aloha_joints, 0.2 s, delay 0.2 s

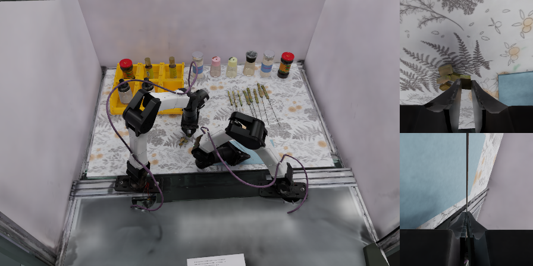R joints 75 125 70 -88 44 61, 138 -155 47, 53 -73 -43, 27 -34 90, 1. L joints -40 102 69 -48 -9 -34, 253 105 42, 22 3 -98, -8 -100 -4, 13. Camera -593 17 1155, 61 3 -79, 4 -100 0
[-0.695, 1.780, 1.206, -0.841, -0.155, -0.586, 0.15, 1.317, 2.173, 1.230, -1.539, 0.762, 1.057, 0.01]

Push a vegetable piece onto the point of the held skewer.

[-0.725, 2.094, 1.688, -0.942, 0.093, 0.403, 0.11, 1.317, 2.173, 1.230, -1.539, 0.762, 1.057, 0.00]
